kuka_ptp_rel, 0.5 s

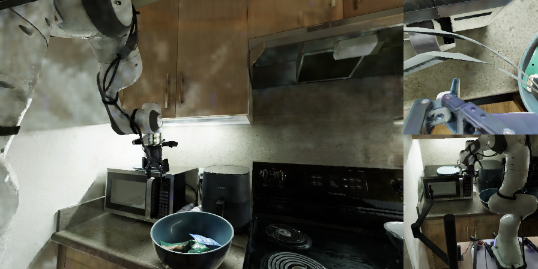R joints -10 7 27 -120 -8 134 -148, 578 166 262, 14 -1 -99, -16 -99 -1, 88. Camera -44 -309 423, 92 37 7, 37 -93 2

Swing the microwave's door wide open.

PTP_REL {A1 3.31, A2 6.02, A3 0.84, A4 6.52, A5 -4.01, A6 -0.83, A7 0.28}
GRIP(87.5)
